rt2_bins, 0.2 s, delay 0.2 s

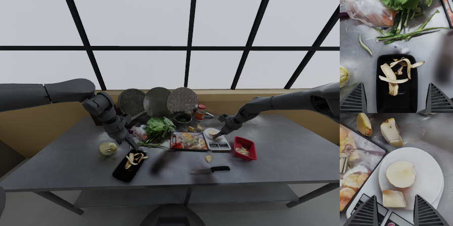R 621 -382 68, 29 16 -94, 51 -86 1, 73. L 448 286 168, 15 -6 -99, -35 -94 0, 119. Base. Camera 54 24 672, 84 0 -54, 0 -100 0

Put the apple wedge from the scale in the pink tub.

0 128 129 128 128 128 128 101 128 128 128 128 128 128 2 128 128 128
